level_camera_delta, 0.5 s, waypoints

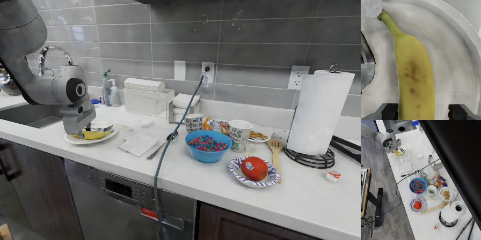R -417 365 722, 0 100 -1, 2 -1 -100, 51. Camera 400, 1 38 92, 100 -1 0

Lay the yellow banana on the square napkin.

R500514509501501501499
